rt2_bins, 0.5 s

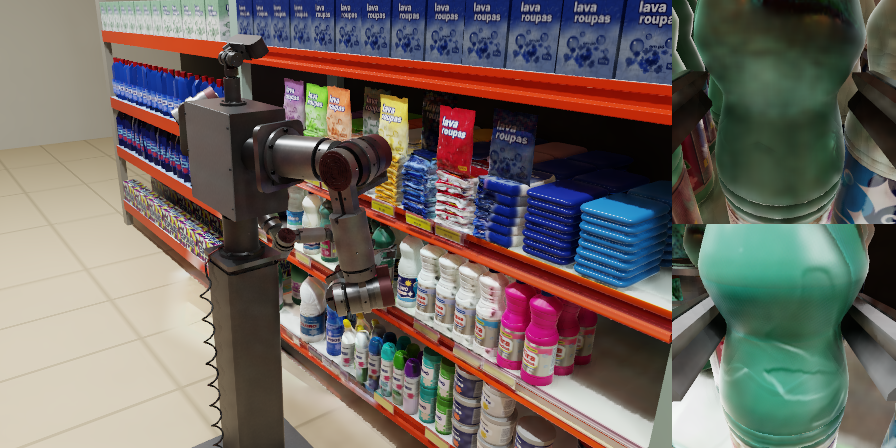R 401 -101 173, 88 46 -10, 46 -89 -1, 63. L 490 16 169, 97 -22 -8, -22 -98 0, 75. Camera -766 -1443 892, 55 76 -34, 81 -59 0

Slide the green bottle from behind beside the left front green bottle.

0 128 128 128 128 128 128 186 130 126 128 128 127 131 26
